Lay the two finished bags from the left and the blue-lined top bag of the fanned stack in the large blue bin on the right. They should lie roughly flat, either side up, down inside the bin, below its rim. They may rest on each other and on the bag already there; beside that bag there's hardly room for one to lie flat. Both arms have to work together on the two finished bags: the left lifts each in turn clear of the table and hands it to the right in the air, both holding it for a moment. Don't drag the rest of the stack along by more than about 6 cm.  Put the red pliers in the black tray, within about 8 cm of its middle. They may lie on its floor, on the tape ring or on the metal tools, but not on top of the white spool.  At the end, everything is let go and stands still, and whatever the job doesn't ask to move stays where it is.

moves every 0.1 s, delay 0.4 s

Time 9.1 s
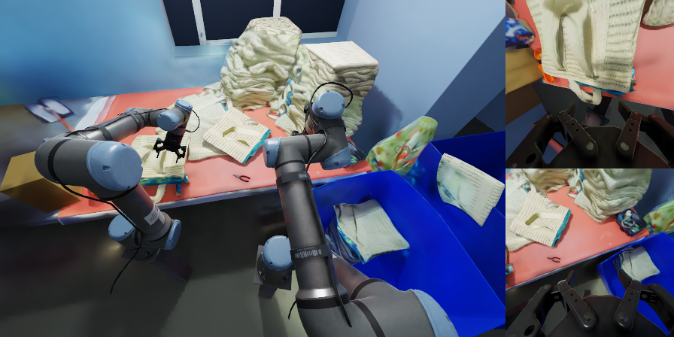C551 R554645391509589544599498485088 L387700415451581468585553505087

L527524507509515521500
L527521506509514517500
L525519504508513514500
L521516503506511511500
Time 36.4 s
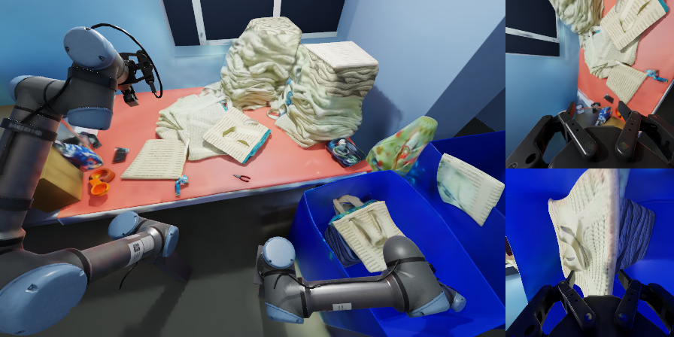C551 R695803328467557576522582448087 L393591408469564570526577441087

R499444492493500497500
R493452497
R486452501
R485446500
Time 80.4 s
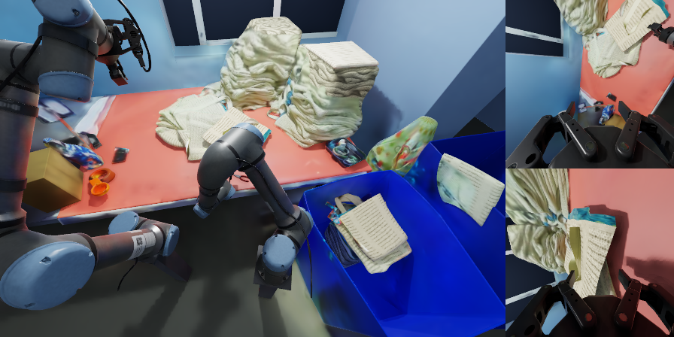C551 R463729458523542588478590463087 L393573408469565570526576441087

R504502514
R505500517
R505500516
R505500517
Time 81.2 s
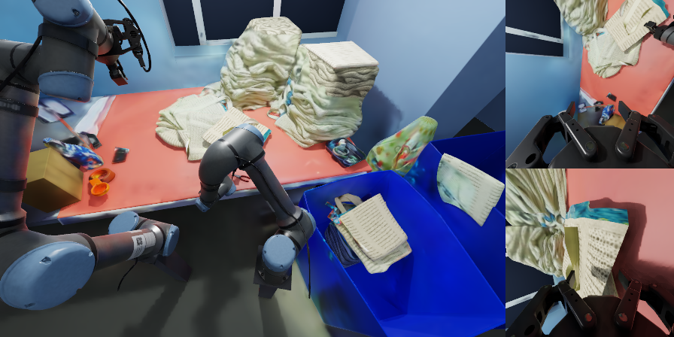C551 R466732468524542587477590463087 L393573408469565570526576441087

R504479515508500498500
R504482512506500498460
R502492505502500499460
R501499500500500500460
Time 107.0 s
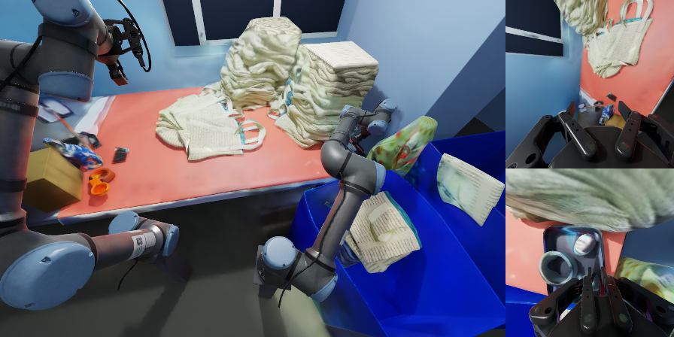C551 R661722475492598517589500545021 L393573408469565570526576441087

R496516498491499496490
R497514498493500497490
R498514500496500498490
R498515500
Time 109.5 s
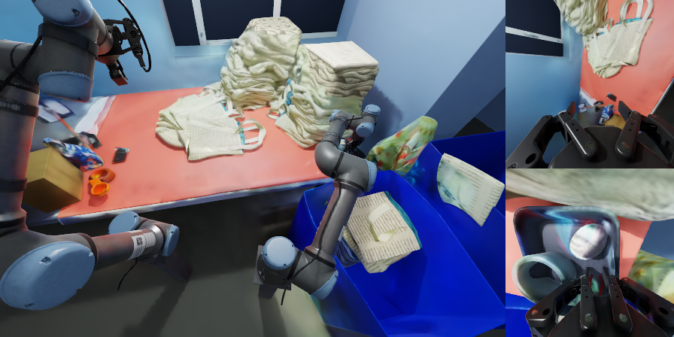C551 R659735474499600499589501545028 L393573408469565570526576441087

R491466477500500500534
R498486490500500500520
R501502500500500500507
R501502499
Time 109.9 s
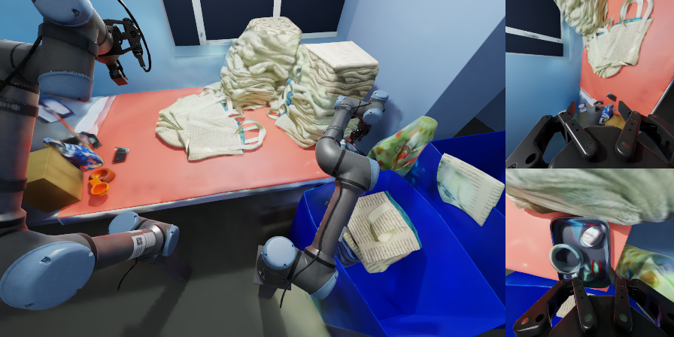C551 R657714470499600499589501545060 L393573408469565570526576441087

R501503499
hold
hold
hold
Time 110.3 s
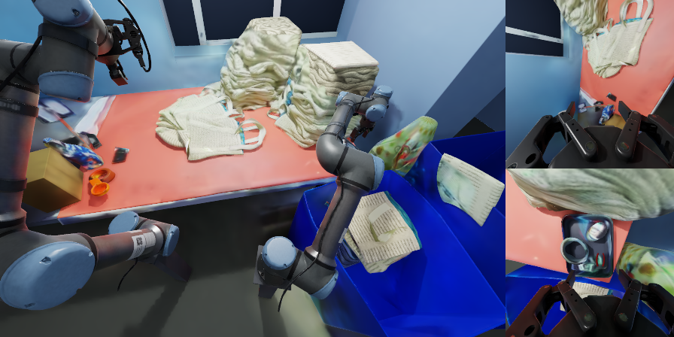C551 R655707466500600500589501545087 L393573408469565570526576441087

hold
hold
hold
hold
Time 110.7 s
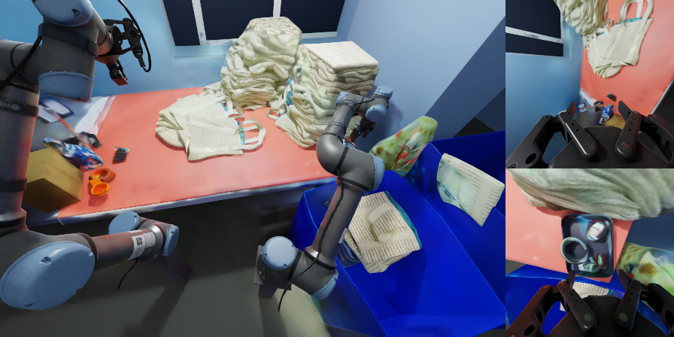C551 R655707466500600500589501545087 L393573408469565570526576441087

hold
hold
hold
hold
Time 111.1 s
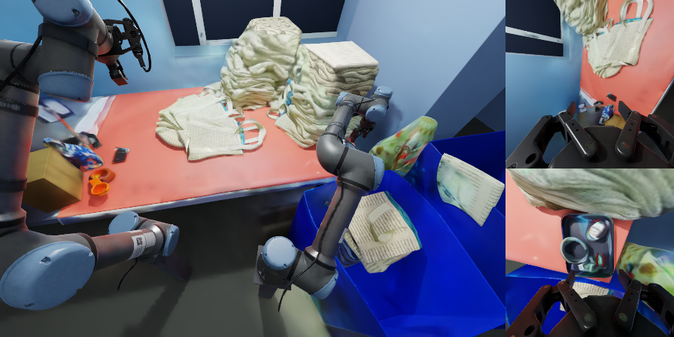C551 R656708466499600500589501545087 L393573408469565570526576441087

hold
hold
hold
hold
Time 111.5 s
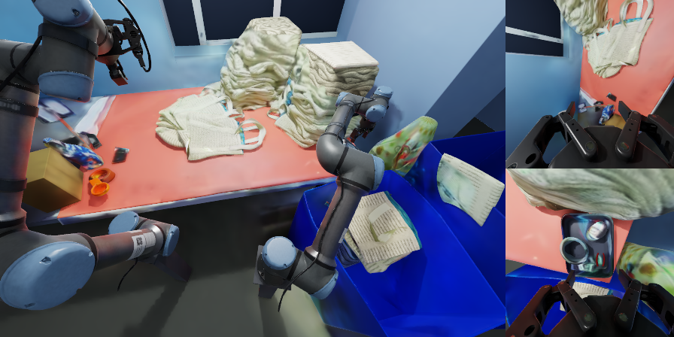C551 R656708466499600499589501545087 L393573408469565570526576441087

done
